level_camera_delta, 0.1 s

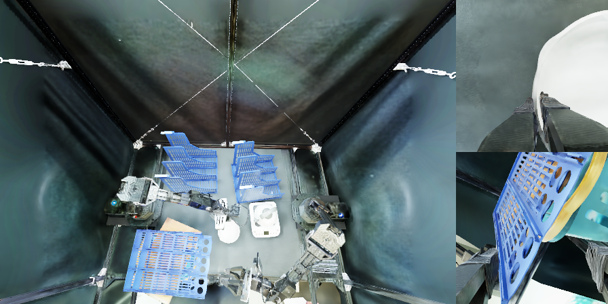R 9 953 -112, -95 6 31, 20 87 46, 53. L 30 1080 127, 48 85 -21, -12 -17 -98, 2. Camera 1139, 2 90 44, 100 -2 0

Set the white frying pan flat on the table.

R486513510480500510499 L499523500500500500498
